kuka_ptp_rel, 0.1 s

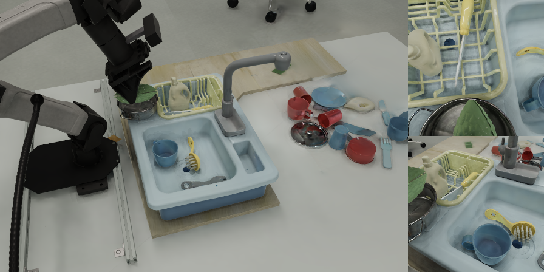R joints 28 45 52 -75 16 32, 124 39 157, 45 -7 -89, -12 -99 2, 39. Camera 81 -704 701, 21 70 -68, 96 -29 0

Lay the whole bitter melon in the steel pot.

PTP_REL {A1 0.19, A2 -0.25, A3 -0.76, A4 0.55, A5 0.04, A6 0.13}
GRIP(32.4)
